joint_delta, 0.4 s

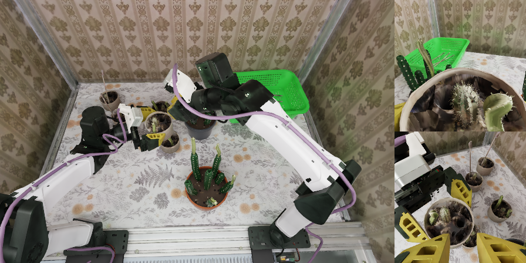R joints 40 94 105 -48 -20 -19, 305 36 351, 34 74 -58, 93 -37 7, 22. L joints -12 75 39 25 58 10, 307 92 255, 33 -94 -10, -94 -33 0, 82. Camera -91 -12 840, 54 -3 -84, -3 -100 2

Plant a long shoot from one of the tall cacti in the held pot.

R396478426510396391504 L500500500500500500489
